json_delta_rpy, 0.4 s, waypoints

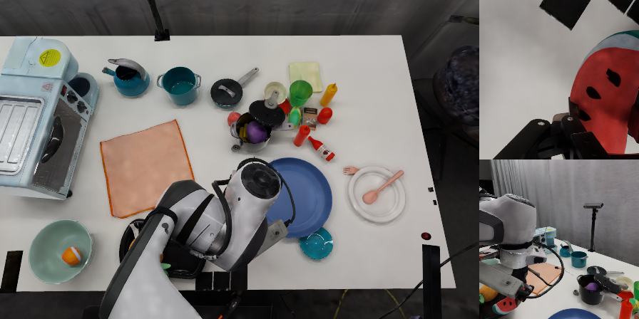R 404 -119 115, -16 24 -96, -52 80 29, 43. Camera 345 -165 882, 32 0 -95, 0 -100 0

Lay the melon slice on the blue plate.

{"arm": {"position": {"x": 83.5, "y": -142.8, "z": -9.3}, "rotation": {"roll": 1.4, "pitch": 0.4, "yaw": -13.1}, "grip": 0.03}}
